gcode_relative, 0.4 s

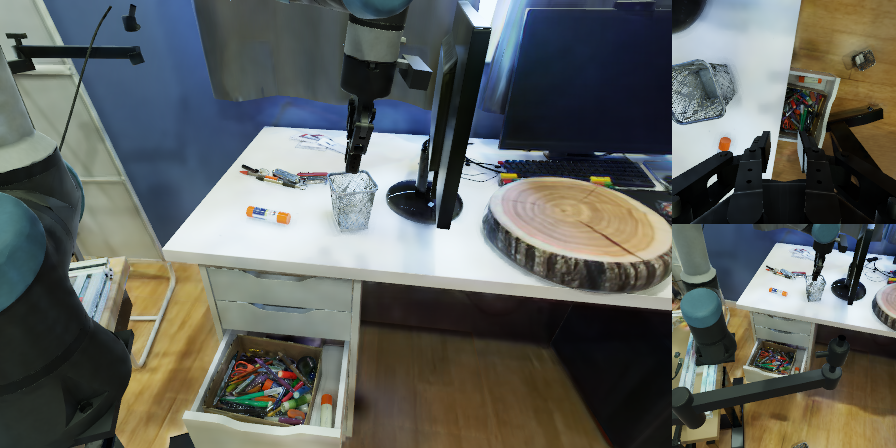R 417 212 238, -12 5 -99, -25 -97 -2, 27. Camera 237 -313 490, 23 79 -57, 96 -27 1

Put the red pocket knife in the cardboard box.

G91 G1 X45.2 Y187.3 Z-70.4 A-2.3 B-3.1 C0.7 S26.7
